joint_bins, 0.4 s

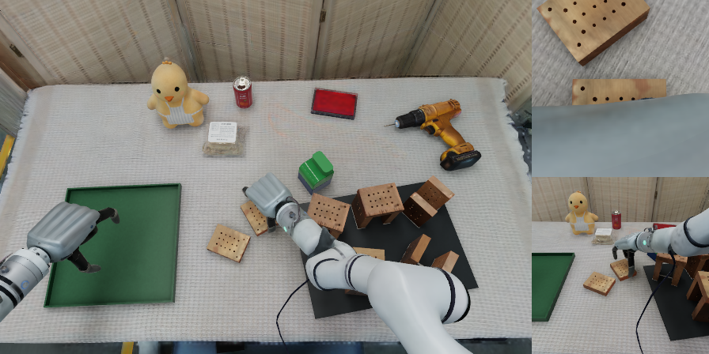R joints 84 -104 -9 -54 -29 32 -17, 497 -4 28, -19 36 -91, 88 47 0, 98, tips -23 69 144, -25 156 149, -37 81 95, -41 87 70, -53 92 57. L joints -47 -40 5 -111 69 42 4, 381 301 201, -9 -33 -94, 97 -26 0, 85, tips 0 75 139, 12 150 148, 23 82 97, 37 84 82, 59 86 88. Camera 197 -27 902, 41 1 -91, -3 -100 -2

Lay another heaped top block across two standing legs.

124 121 129 140 121 125 132 254 128 128 128 128 128 128 128 128 128 128 128 128 128 128 128 128 128 128 128 128 128 128 222 128 128 128 128 128 128 128 128 128 128 128 128 128 128 128
